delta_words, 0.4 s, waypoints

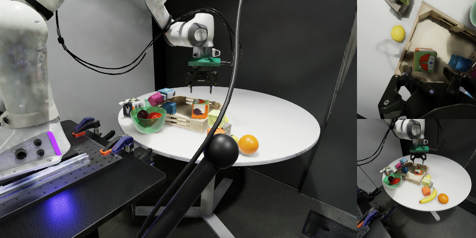R 108 314 1061, 0 100 0, -99 0 12, 84. Camera 437, 0 39 92, 100 0 0

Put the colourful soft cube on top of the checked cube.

R down 58 near 9 cw 2
